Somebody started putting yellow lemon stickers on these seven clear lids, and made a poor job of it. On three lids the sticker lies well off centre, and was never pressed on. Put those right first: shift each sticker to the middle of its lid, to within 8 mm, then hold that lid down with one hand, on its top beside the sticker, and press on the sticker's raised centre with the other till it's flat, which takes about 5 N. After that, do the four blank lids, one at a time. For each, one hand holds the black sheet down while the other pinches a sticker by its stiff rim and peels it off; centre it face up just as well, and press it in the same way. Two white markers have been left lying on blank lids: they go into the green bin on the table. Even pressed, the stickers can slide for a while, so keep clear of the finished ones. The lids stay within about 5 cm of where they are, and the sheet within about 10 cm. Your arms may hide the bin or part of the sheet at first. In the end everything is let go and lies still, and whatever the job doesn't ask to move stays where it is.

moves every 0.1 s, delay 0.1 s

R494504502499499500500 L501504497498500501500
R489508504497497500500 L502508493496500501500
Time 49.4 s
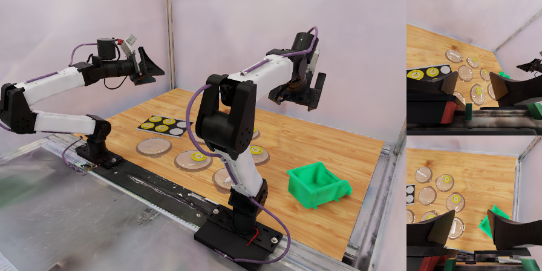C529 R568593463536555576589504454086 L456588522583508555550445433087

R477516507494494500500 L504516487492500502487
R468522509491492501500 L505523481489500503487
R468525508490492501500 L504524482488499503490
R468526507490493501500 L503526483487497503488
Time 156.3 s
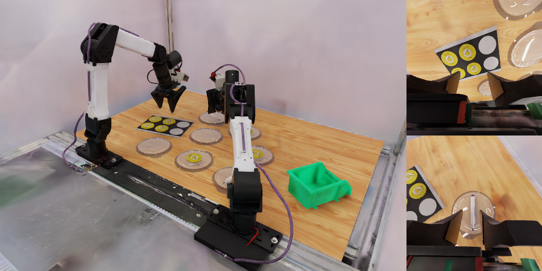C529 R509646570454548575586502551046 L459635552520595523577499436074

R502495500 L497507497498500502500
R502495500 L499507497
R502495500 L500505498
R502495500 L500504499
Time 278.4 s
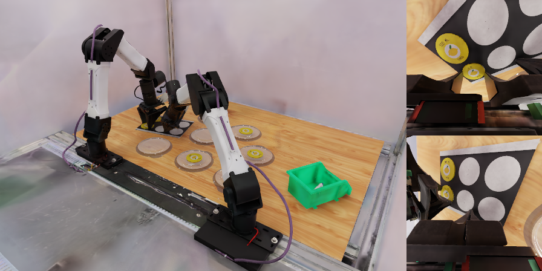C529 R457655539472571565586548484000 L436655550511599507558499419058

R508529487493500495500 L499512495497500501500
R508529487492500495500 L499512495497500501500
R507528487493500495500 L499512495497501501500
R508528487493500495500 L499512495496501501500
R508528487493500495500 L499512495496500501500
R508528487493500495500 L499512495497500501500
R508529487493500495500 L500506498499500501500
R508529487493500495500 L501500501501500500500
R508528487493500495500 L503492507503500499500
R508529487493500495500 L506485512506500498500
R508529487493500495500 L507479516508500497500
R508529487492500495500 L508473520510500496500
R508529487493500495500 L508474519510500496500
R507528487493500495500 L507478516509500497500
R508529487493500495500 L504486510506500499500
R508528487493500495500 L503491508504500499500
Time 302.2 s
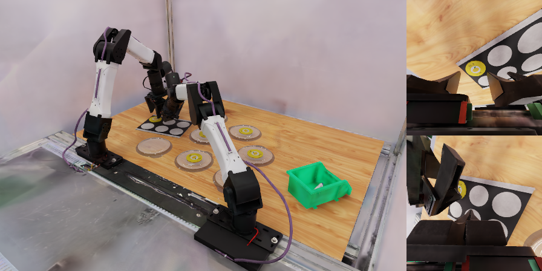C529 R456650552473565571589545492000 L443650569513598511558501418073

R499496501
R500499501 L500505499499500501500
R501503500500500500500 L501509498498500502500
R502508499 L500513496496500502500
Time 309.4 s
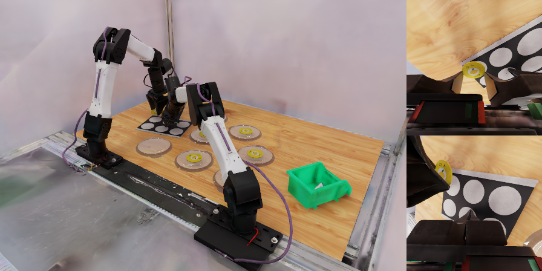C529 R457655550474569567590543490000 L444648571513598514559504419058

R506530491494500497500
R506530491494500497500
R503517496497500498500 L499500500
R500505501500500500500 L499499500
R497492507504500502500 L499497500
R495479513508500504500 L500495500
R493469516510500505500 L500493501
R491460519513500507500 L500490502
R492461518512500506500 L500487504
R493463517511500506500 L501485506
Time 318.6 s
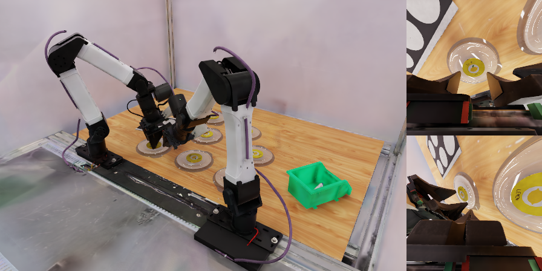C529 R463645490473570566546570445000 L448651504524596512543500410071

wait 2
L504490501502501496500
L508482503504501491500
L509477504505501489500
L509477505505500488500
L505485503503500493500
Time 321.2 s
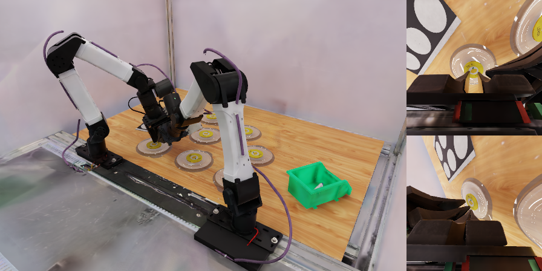C529 R457647501471566569545573448000 L451648506529595513543500410020

R502523497496500498500 L507497504501498498490
R502523496496500498500 L505498503501499498492
R503520495496500497500 L503499502500499499494
R504517493496500497500 L501500501500500499495
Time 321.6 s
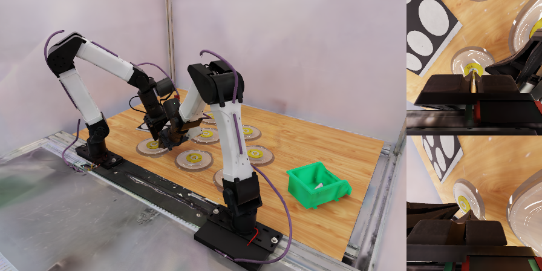C529 R457653500473570566546570445000 L453647507530594514544500410003

R505515492496500496500
R507518491495500496500
R508520489494500495500
R509522488493500495500 L500500499500500500504
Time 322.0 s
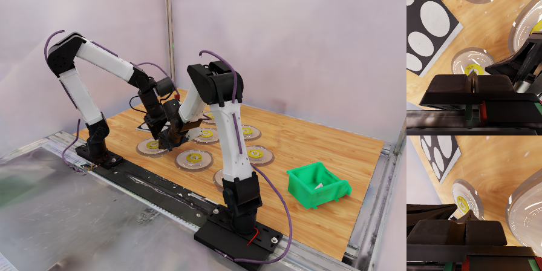C529 R457654500473570566546570445000 L453647507530594515545500411000

R510525486492500494500
R510526485492500493500
R510526485492500494500
R510526485492500494500
R510526485492500494500
R510526485492500494500
R510526485492500494500
R510526485492500494500
R510525486492500494500
R510525486492500494500
R510525486492500494500 L498505500499500502500
R510524486492500494500 L498509500498500505500
R510524486492500494500 L495515498497500507500
R510524486492500494500 L494518497496501509500
R510525485492500494500 L496512498497500506500
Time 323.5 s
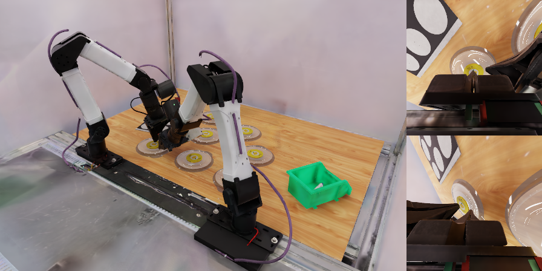C529 R457654500473570566546570445000 L452650506526596513545500411000

R510524485492500494500 L496509499498500505500
R510525485492500494500 L496507498498500504500
R510525485492500494500 L497506498498501504500
R510524485492500494500 L497505498498501503500
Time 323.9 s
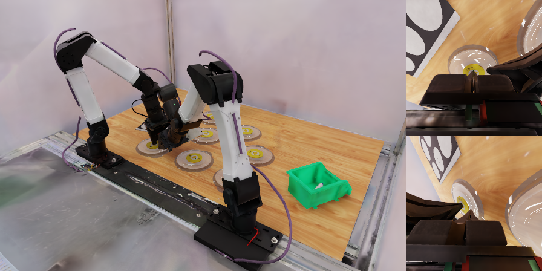C529 R457654500473570566546570445000 L451652506522597511545500411000

R510524485492500494500 L497505498499501503500
R510525485492500494500 L497505498
R510525486492500494500 L497505498
R510524486492500494500 L496505499
R510525485492500494500 L496505499
R510524485492500494500 L497505499
R510524486492500494500 L497505499
R510525486492500494500 L494506497498500503500
R510525485492500494500 L492508497498500504500
R510524485492500494500 L492508496498500504500
R510524485492500494500 L490510495497501505500
R510525485492500494500 L487512494497501506500
R510525485492500494500 L487512494497501506500
R510524486492500494500 L487512494497501507500
R510524485492500494500 L487512494497501506500
R510524485492500494500 L487512494497501506500
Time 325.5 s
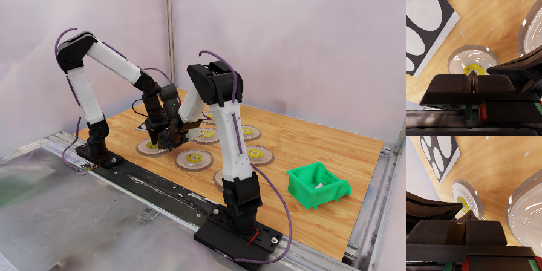C529 R457654500473570566546570445000 L451652506521597511545500411000

R510525485492500493500 L487512493497501506500
R510524485492500494500 L487512494497501506500
R510524485492500494500 L487512494497501506500
R510524486492500494500 L487512494497501506500
R510525485492500493500 L487512494497501506500
R510524485492500494500 L495504497499501502500
R510524486492500494500 L502497500501501498500
R510524485492500494500 L512489505503501493500
R510524485492500494500 L521481509505501489500
R510524485492500494500 L527475512506500486500
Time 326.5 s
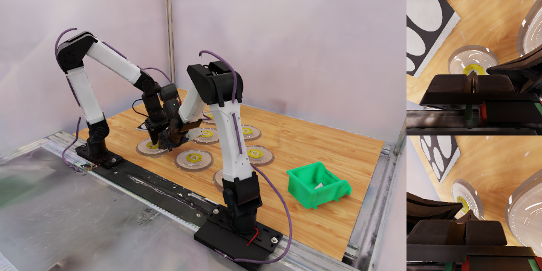C529 R457654500473570566546570445000 L452652506522597511545500411000

R510525485492500493500 L530471513507501485500
R510524485492500493500 L524478510505500489500
R510524485492500493500 L515486506503501493500
R510524485492500493500 L508492504502500496500
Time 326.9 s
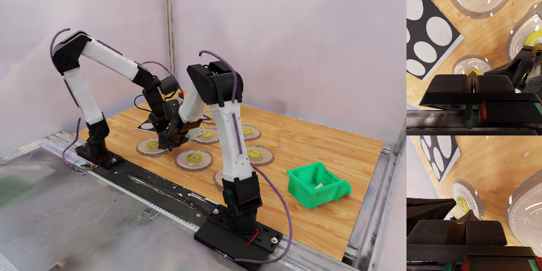C529 R457654500473570566546570445000 L458646509533593516545499411000

R510524486492500494500 L505494503501500497500
R507515491495500496500 L504491503501500497514
R503505496498500498500 L504487503502500497505
R498493503502500501500 L500479508503498496506
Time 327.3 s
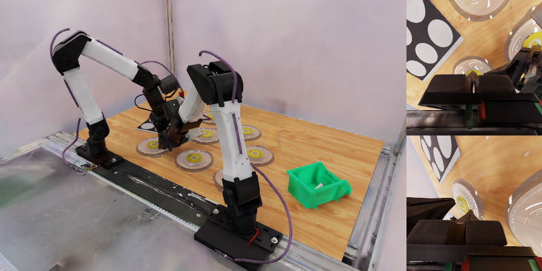C529 R457654500473570566546570445000 L459646509533593516545499411001

R494481509506500504500 L495473511503496496500
R491472513509500507500 L486472517504493496512
R488463517512500509500 L480475520505492496510
R488464517511500509500 L477479521505491497516
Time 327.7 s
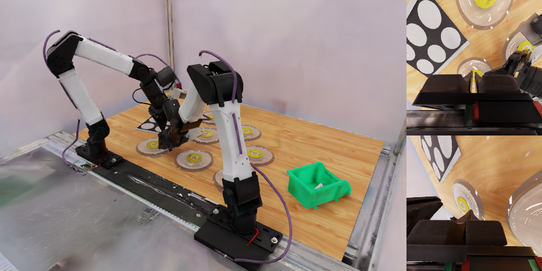C529 R457653500473570567546570445000 L459638513539590521550499413010

R489465516511500508500 L476483521505491497510
R490468514509500507500 L475486520505492498516
R491469513509500507500 L475487520506492498510
R491469513509500507500 L475489519506493498516
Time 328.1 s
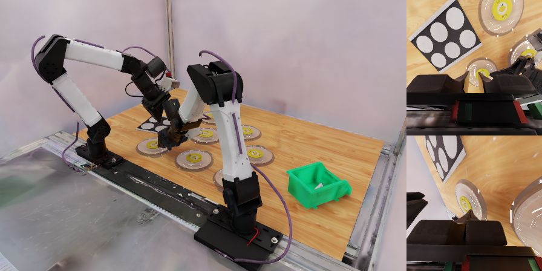C529 R456652501472568568545572447000 L454633520542586530559499419025

R491470513509500507500 L475490519506493498510
R497467509508500505506 L474492519505493499515
R503465504506499502506 L474494518504493499509
R518467495505498497510 L477496515503495499515
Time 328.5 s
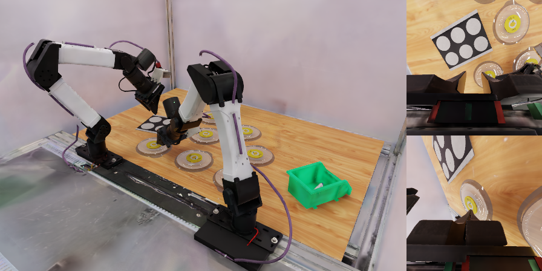C529 R455648503470564571542576450001 L447626529542580542570501428045

R530473487502497492508 L480497512503496499510
R539486481499497488506 L485498509502498499507
R547499476497497484509 L488498508502498498510
R549508471495496482508 L488498508502498498509
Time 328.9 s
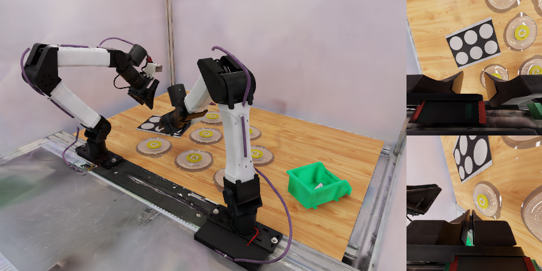C529 R460634503469558576544579457010 L441623534540577550576502435058

R551511468494495481506 L489497510503498497507
R539512474494496485500 L493498507502500498500
R539510475495496485509 L494497508503500498509
R540511473495495484509 L494496509503500497509
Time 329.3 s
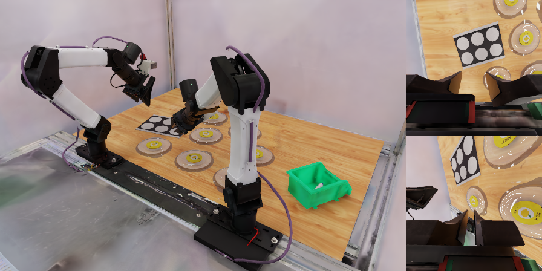C529 R472631498475561575553574458018 L437621537538575554580502440067

R547512468494495482506 L492494512504498496507
R539511474495496485500 L495494510504499496500
R538509474495495486509 L496493510504500496509
R539511473494495485509 L496493511504500496509
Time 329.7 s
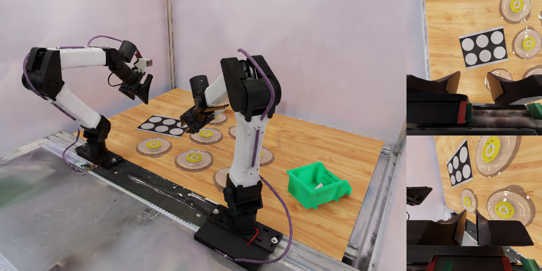C529 R482629493480563575560568459025 L434620540537573557584501445074

R546513468493495483507 L493491514505499496507
R538512473494496486500 L496491512505500497500
R536511472494495485508 L500491509505502497500
R537513471493494485508 L502491508505502497500
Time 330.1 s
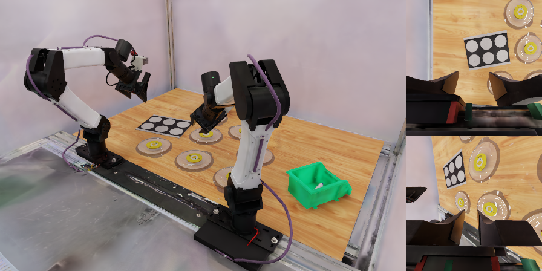C529 R494625489486564576568562461035 L431619543536571560586499449083

R544514468492494483506 L501491508505502497500
R536514472492495486500 L502491507504502498500
R535513471493494486509 L503493506504503498500
R535514470492494486509 L504493505504504499500
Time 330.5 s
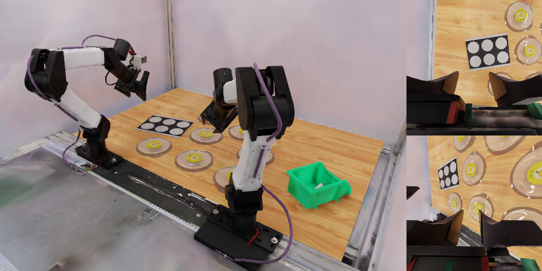C529 R505623484492565576575554462042 L430618544536570562587499451083

R542513467492494485507 L504493504504504499500
R533512473492495487500 L504494504503503499500
R532512472492494487509 L504494504503503499500
R532514471491493487509 L504494504503503499500
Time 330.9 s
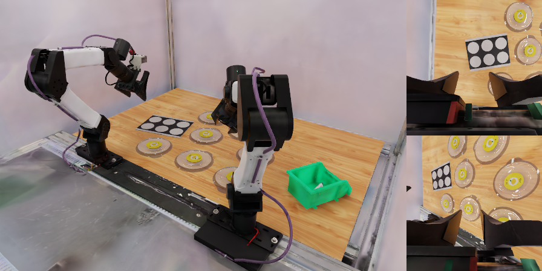C529 R516620479498565576581545463051 L430618545536570562587499450083

R540512469492494486506 L503495503503502499500
R531510474493494488500 L502496503
R528510473493493488509 L501497502
R529512473492492488509
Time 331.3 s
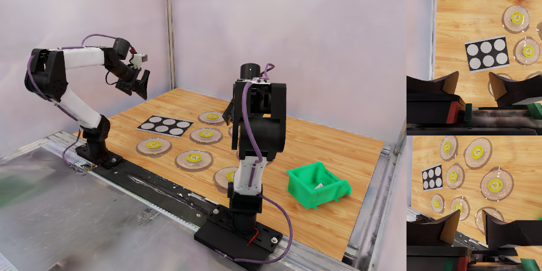C529 R527618474505566575586536464060 L431617545539568563585499448083

R538510471492493487507
R529509476493494490500
R526507476493492490508
R526505477493491490508
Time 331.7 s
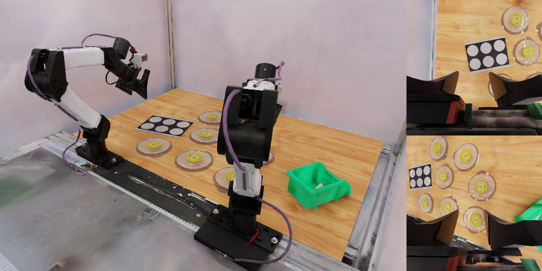C529 R538617468511566574590525464068 L431616546539567563585500448083

R534502475494492488506
R527500480495493490500
R522499483496491491509
R518499485496491492509
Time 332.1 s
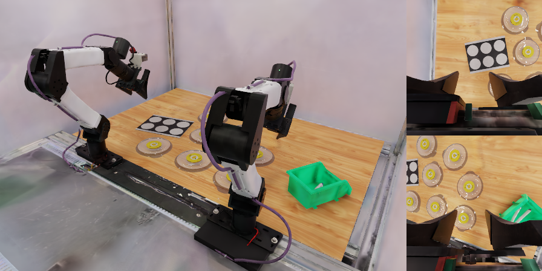C529 R548616462516567573593515465076 L431616546539567563585500448083

R520500485496492493506
R519500486497493493500
R513501489497493495500
R508502491497493496500
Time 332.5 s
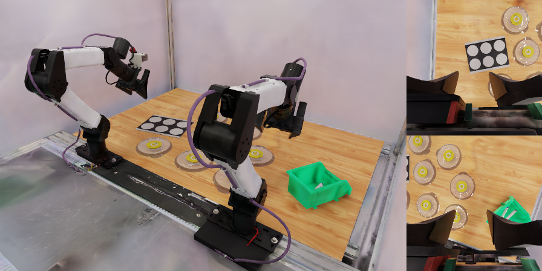C529 R556615458520566572594507468083 L431616546539567563585500448083

R506502493497494497500
R505502494497495498500
R505502494497495499500
R505503494497496499500
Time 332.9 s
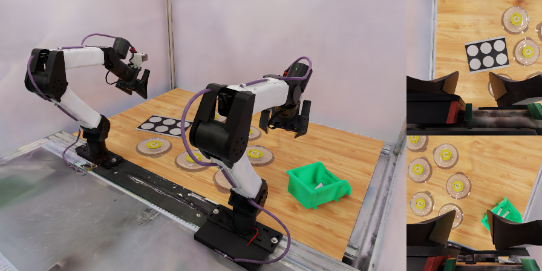C529 R559613457521565573595503470083 L431616546539567563585500448083

R505504494497496500500
R503506494497496500500
R501506496497496501500
R498507497497497502500
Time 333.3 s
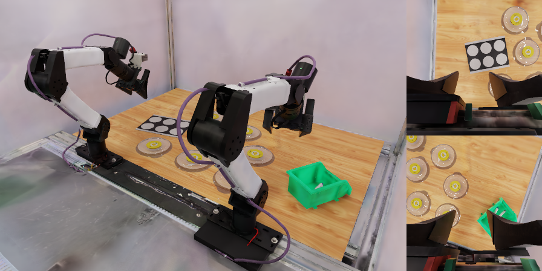C529 R561612456522565573596500471083 L431616546539567563585500448083

R497507498497497502500
R497507498497497503500
R497507498497497503500
R497506498498498503500
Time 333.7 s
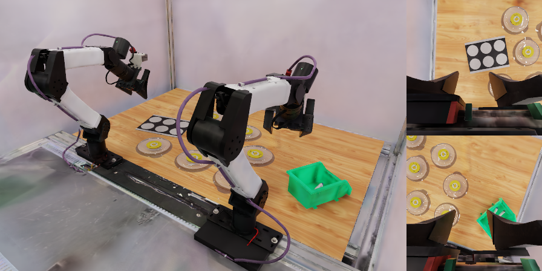C529 R562613455521565573596500472083 L431616546539567563585500448083

R498504498
R498502499
hold
hold
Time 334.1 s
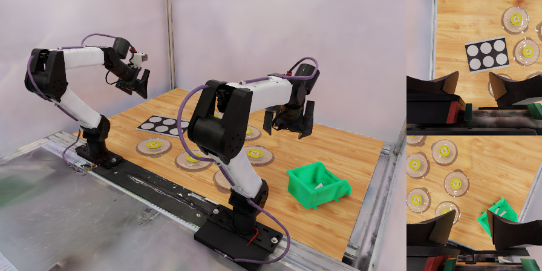C529 R561614455518567572597502474083 L431616546539567563585500448083

hold
hold
hold
hold
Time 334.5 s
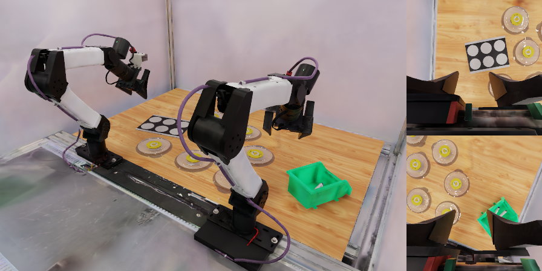C529 R561614455518567572597502474083 L431616546539567563585500448083

hold
hold
hold
hold
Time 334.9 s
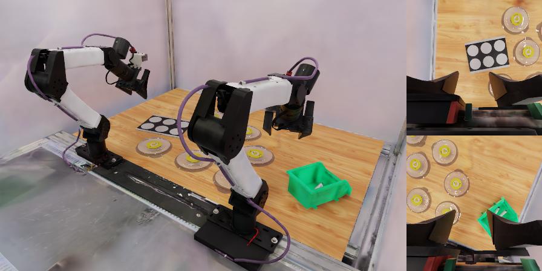C529 R561614455518567572597502474083 L431616546539567563585500448083

hold
hold
hold
hold
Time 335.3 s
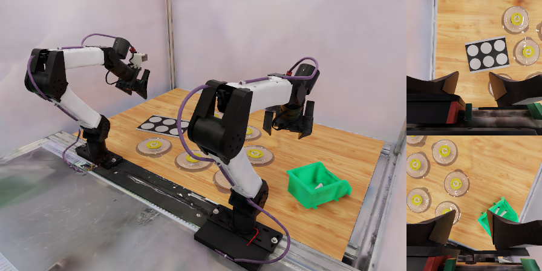C529 R561614455518567572597502474083 L431616546539567563585500448083

done
